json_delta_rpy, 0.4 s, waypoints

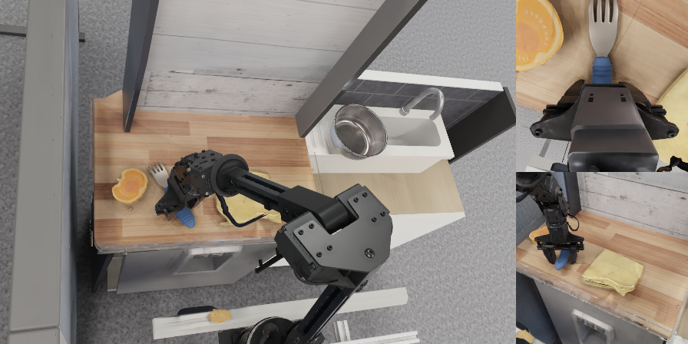R 242 109 13, -3 -2 -100, 44 -90 0, 37. Camera -3 250 720, 38 -35 -86, -13 -94 32

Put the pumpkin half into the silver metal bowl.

{"arm": {"position": {"x": -1.0, "y": 1.2, "z": 52.2}, "rotation": {"roll": -0.1, "pitch": 0.1, "yaw": -6.3}, "grip": 0.74}}
